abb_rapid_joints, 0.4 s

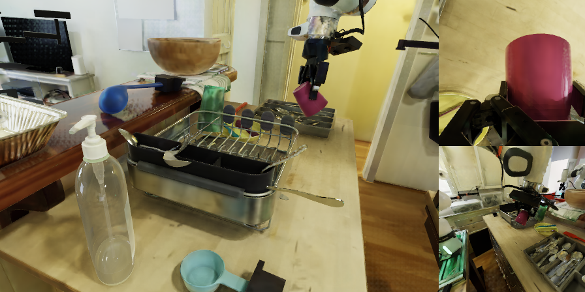R joints -46 9 17 -117 12 116 -65, 489 -222 175, -3 28 -96, -48 84 26, 65. Camera 408 601 389, 36 -82 -44, -91 -42 3
MoveAbsJ [-46.1,8.7,16.6,-116.5,12.4,116.0,-65.1], vmax, fine, tool0;
g_MoveTo 65.3;

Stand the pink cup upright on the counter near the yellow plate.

MoveAbsJ [-37.7,22.6,13.5,-102.5,-6.2,105.6,-40.1], vmax, fine, tool0;
g_MoveTo 25.0;
